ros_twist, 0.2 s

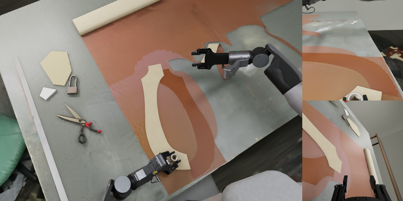R 608 -162 173, 48 84 -27, 55 -4 83, 46. L 264 64 30, 17 -90 -41, -98 -18 0, 35. Camera 154 210 959, 39 -14 -91, -34 -94 0

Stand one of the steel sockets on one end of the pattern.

right_twist: {linear: {x: 0.000, y: 0.000, z: 0.000}, angular: {x: 0.00, y: 0.00, z: 0.00}}
right_gripper: {position: 0.046}
left_twist: {linear: {x: 0.000, y: 0.000, z: 0.000}, angular: {x: 0.00, y: 0.00, z: 0.00}}
left_gripper: {position: 0.066}
